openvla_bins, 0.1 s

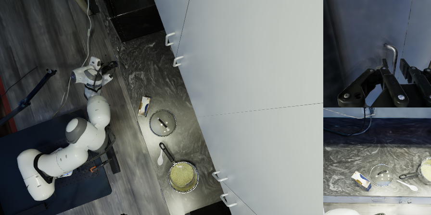R -308 -297 1547, 60 -35 72, -66 28 69, 30. Camera 1404, 0 -6 -100

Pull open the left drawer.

128 128 128 128 128 128 87
